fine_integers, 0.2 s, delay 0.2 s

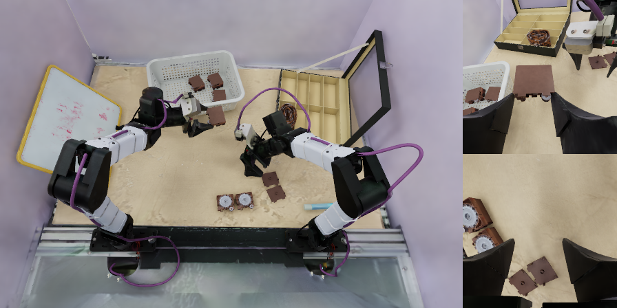R 253 -94 62, 9 64 -76, 94 -32 -15, 76. L 356 50 185, 28 -94 -18, -95 -24 -22, 57. Camera -186 12 975, 46 -4 -89, 0 -100 4
25290,-9387,6154,-21144,-14266,-6291,7622,35614,5019,18509,14695,-13828,14479,5682

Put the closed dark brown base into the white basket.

23965,-14074,8487,-26901,-7802,-7235,7642,45946,8691,17708,16091,-14818,12130,1589
